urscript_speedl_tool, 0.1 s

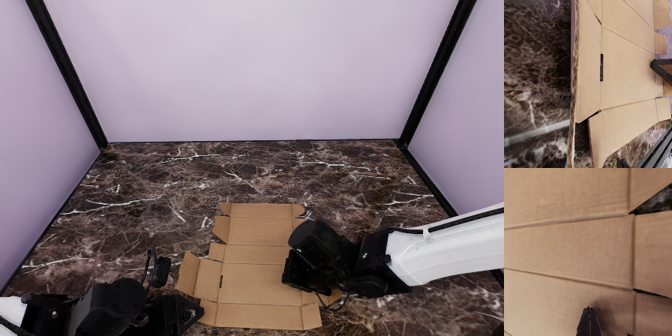R 74 563 293, -43 81 40, 87 49 -6, 0. L -126 550 201, 66 65 37, 71 -71 -3, 34. Camera 580, -1 65 76, 100 1 0

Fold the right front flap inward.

speedl(in_tool([0.000, -0.004, -0.002, 0.00, 0.00, 0.00]), a=5) # right
rq_move(255) # right
speedl(in_tool([-0.026, 0.028, 0.021, 0.02, -0.05, -0.01]), a=5) # left
rq_move(160) # left
